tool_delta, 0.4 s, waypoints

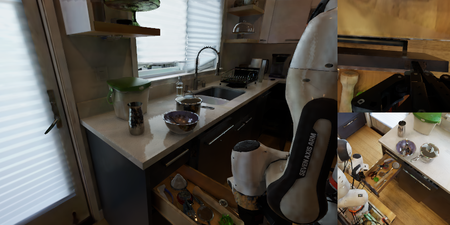R 268 581 333, 16 98 -14, -63 -1 -78, 0. Camera 417, 0 36 93, 100 0 0

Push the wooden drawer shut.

R515515502500504507500
